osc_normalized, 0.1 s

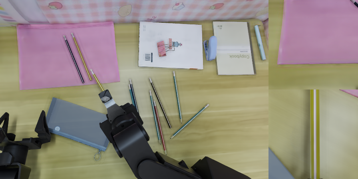R 435 -26 67, 44 22 -87, 46 -89 1, 6. L 439 235 79, 93 0 -37, 0 -100 -1, 99. Camera 403 -47 624, 17 -7 -98, -6 -100 6

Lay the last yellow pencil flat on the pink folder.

[0.155, 0.079, 0.010, 0.008, -0.004, -0.037, 0.99, 0.000, 0.000, 0.000, 0.000, 0.000, 0.000, -0.98]
